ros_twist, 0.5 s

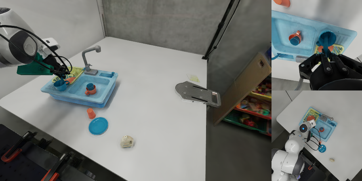R 511 225 159, 28 11 -96, -37 93 0, 16. Camera 203 -357 563, 65 27 -71, 40 -92 1

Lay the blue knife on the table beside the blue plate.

twist: {linear: {x: -0.006, y: -0.031, z: 0.172}, angular: {x: -0.02, y: 0.16, z: -0.06}}
gripper: {position: 0.000}
